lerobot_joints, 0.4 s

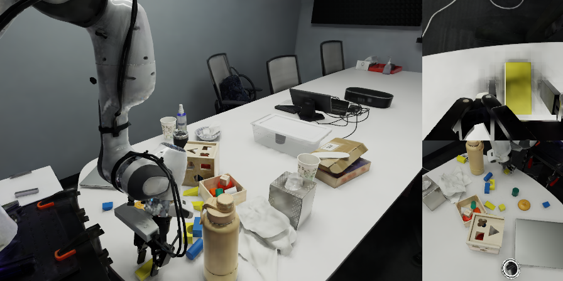R joints -20 45 -4 -136 -30 161 -4, 301 -154 19, -37 -6 -93, -17 99 0, 56. Camera 126 -650 646, 57 69 -44, 77 -64 -1
{"j1.pos": -20.1, "j2.pos": 45.2, "j3.pos": -4.4, "j4.pos": -136.3, "j5.pos": -30.2, "j6.pos": 161.1, "j7.pos": -4.1, "grip.pos": 63}

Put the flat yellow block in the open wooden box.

{"j1.pos": -19.9, "j2.pos": 45.5, "j3.pos": -4.6, "j4.pos": -136.0, "j5.pos": -30.1, "j6.pos": 161.1, "j7.pos": -4.1, "grip.pos": 64}
